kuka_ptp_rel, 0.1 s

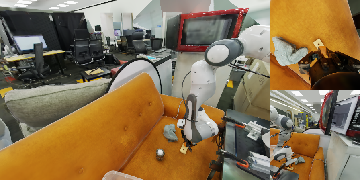R joints -10 73 10 -127 29 202 -90, 351 -25 118, -1 -1 -100, -81 58 0, 26. Camera 318 593 884, 55 -67 -49, -79 -61 -4

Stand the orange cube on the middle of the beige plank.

PTP_REL {A1 0.02, A2 0.01, A3 -0.02, A4 0.04, A5 -0.04, A6 -0.05, A7 0.01}
GRIP(0.0)
